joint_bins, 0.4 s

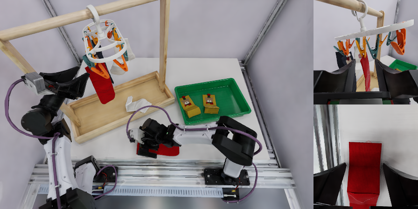R joints 65 104 54 -6 -15 -20, 136 74 20, -1 62 -78, 100 1 0, 86. L joints 28 46 38 52 53 -38, 261 281 434, 75 -50 43, -56 -83 1, 43. Camera -121 8 864, 51 2 -86, 2 -100 -1

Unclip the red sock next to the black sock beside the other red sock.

107 88 111 112 116 119 255 128 128 128 128 128 128 127
